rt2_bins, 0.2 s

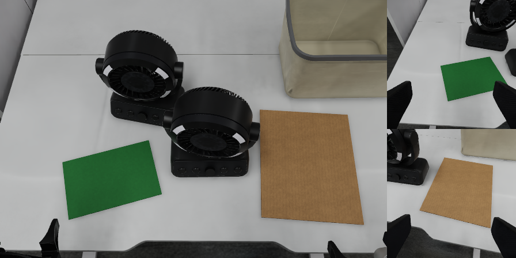R 95 -285 219, 78 15 -61, 17 -98 -3, 100. L 108 313 249, 85 6 -52, 6 -100 -1, 100. Camera 0 3 854, 45 2 -89, 2 -100 -2

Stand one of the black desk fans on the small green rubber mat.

0 133 131 130 124 129 136 39 134 126 129 119 134 131 39
